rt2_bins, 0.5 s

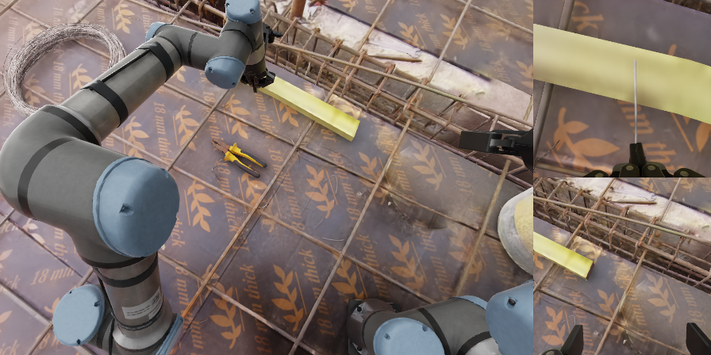R 375 -404 428, 49 0 -87, 1 -100 1, 88. L 667 42 106, 6 -2 -100, -17 -99 1, 1. Camera 141 -62 877, 29 5 -96, 9 -100 -3

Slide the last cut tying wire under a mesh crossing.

0 128 128 128 128 128 128 0 128 128 128 128 127 127 254
